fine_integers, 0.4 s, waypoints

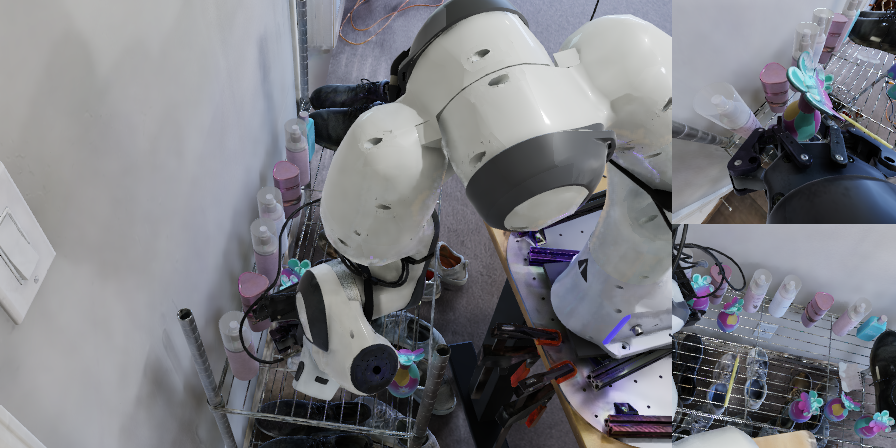R 476 -96 -95, 30 -65 -70, -91 -42 0, 62. Camera 448 477 856, -5 -64 -77, -100 8 -1
47564,-9553,-9466,21572,-13787,9157,6219

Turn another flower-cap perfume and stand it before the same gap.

49052,-9256,-16424,22671,-12790,9332,2248
